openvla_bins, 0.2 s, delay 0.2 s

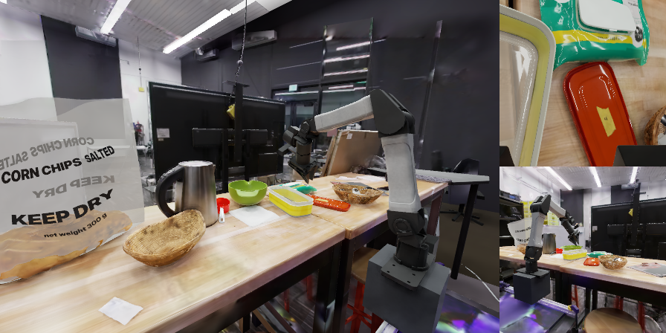R 260 58 829, 14 70 70, 77 -52 36, 24. Camera 327, 3 -99 -17

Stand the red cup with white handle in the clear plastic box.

88 125 110 149 135 164 83
